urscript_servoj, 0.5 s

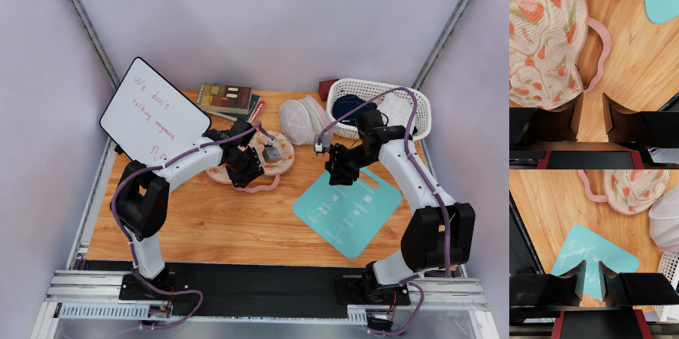R joints 8 87 73 -62 -34 -65, 290 -197 147, 12 58 -81, 98 -22 -1, 28. L joints -35 105 80 -44 11 33, 316 67 79, 17 -36 -92, -94 -35 -3, 36. Camera -172 12 955, 51 2 -86, 2 -100 -1
servoj([0.1395, 1.5164, 1.2735, -1.0807, -0.5950, -1.1337]) # right
rq_move(170) # right
servoj([-0.6174, 1.8367, 1.3960, -0.7691, 0.1890, 0.5771]) # left
rq_move(146) # left

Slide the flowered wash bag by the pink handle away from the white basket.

servoj([0.1705, 1.5915, 1.3629, -1.1868, -0.5889, -1.2564]) # right
rq_move(171) # right
servoj([-0.6545, 1.9498, 1.5432, -0.8764, 0.2236, 0.6553]) # left
rq_move(147) # left
